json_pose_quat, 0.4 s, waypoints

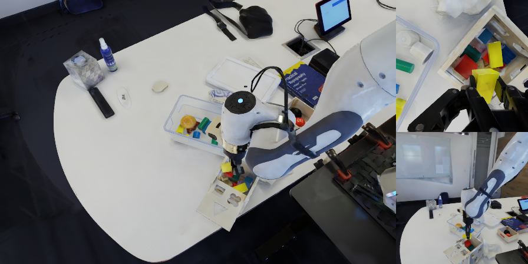R 364 398 178, -3 -5 -100, -92 40 1, 32. Camera 122 690 968, 45 -28 -85, -55 -84 -1
{"arm": {"position": [0.364, 0.398, 0.178], "rotation": [0.028, 0.547, -0.837, 0.014], "gripper": 0.032}}

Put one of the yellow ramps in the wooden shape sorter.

{"arm": {"position": [0.346, 0.399, 0.186], "rotation": [0.016, 0.509, -0.861, 0.008], "gripper": 0.000}}
